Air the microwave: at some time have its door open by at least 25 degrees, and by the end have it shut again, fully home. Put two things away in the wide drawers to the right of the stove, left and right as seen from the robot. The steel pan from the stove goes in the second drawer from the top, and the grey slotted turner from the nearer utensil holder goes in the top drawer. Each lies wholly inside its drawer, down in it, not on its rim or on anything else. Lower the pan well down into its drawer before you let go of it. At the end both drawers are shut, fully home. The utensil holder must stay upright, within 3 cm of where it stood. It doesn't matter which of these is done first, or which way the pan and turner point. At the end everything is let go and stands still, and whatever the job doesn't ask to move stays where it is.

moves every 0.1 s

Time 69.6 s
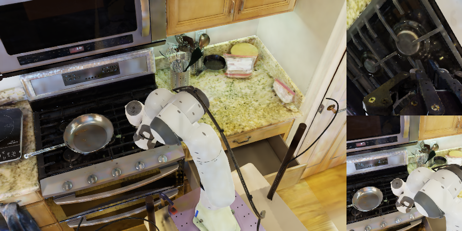C549 R457848528502592540471539412011e502712435

R412510483513477496500
R411514480513477496505
R411518476513476496511
R411521474513476496510
R412522473514476497511
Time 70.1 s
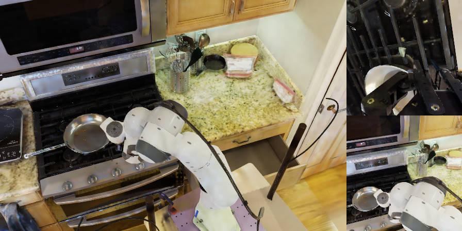C549 R431853516492587548499548412019e489719426

R412523473514477497506
R419521475513479497508
R425519478511481498500
R437515484509485499505
R448511490507488500500
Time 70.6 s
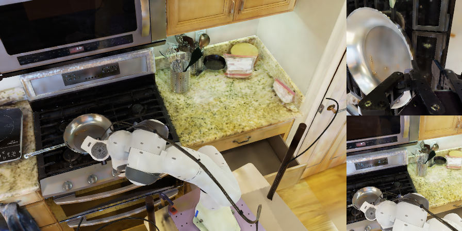C549 R405861503482582555526558423030e476733414

R463506496505493501500
R474502499504496502500
R481500500503498502500
R484499500502499502500
R485498500
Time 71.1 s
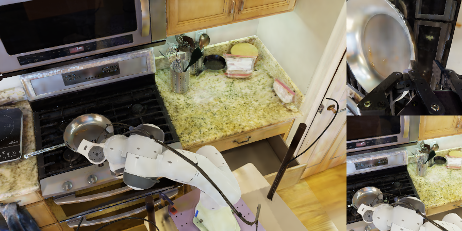C549 R401863502480580556530559425031e473736413

R485498500
R488499500
R492500499
R496501499
hold
